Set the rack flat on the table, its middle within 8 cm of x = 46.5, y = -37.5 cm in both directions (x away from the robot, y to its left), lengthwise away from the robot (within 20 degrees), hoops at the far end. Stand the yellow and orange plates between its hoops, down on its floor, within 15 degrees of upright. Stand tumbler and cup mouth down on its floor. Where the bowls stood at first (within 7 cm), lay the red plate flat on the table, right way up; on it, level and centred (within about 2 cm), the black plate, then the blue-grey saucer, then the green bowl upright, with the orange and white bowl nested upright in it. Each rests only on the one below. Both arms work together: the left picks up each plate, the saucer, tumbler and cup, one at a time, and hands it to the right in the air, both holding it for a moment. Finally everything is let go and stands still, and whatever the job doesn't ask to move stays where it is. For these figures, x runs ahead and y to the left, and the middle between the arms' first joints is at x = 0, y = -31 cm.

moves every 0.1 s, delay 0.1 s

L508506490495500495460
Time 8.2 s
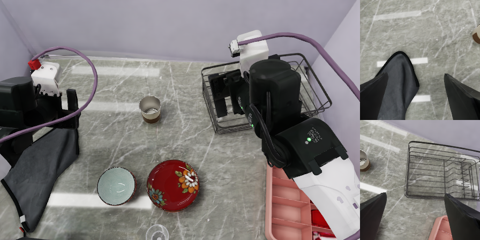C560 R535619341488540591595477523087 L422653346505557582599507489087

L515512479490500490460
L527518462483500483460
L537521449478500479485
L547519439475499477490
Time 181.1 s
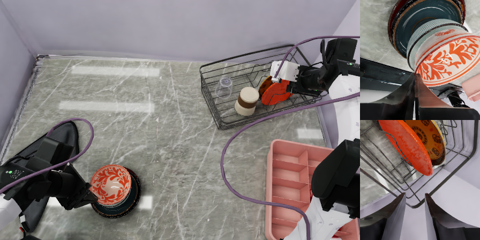C560 R599662376487581557519445582030 L444681292522595521570470565004

R487496480485544519500 L498510496
R487504481484545518500 L498510496
R489512481484546518500 L498509496
R489513481485547517500 L498505498
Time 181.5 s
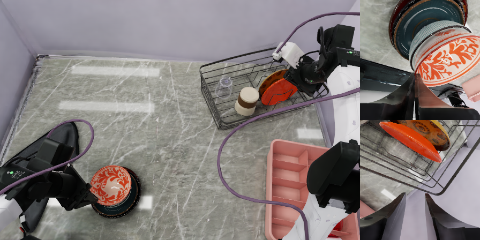C560 R596660372496586551563463568030 L443683291521596519570471566004

R490511482488548515500 L499502500
R490507485490548513500
R489506487492549512500
R489506488493549511500
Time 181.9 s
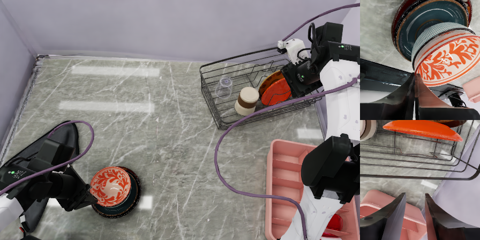C560 R593663368504591542591479536030 L443684291521596519569472566004

R489508487493550510500
R489508487494550509500
R490507489496550507500
R490507490498551506500
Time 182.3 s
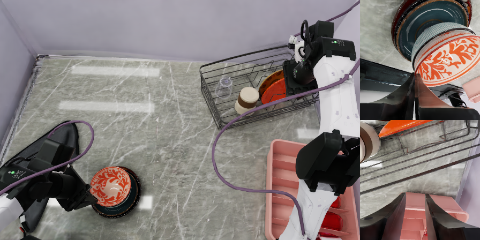C560 R590666366512594533599490491030 L443684291521596519569472566004

R491506492500551504500
R492505494501551502500
R493504495503551501500
R493504495504551499500
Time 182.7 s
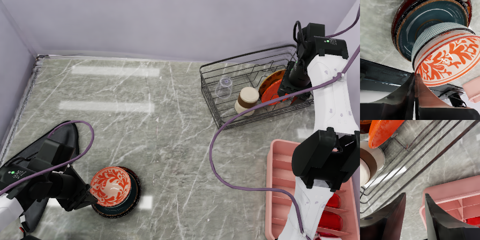C560 R588668364521595525587494452030 L443684291521596519569471566004

R494504494505551498500
R495504494506551497500
R496505495505547496500
R496504495505542495500
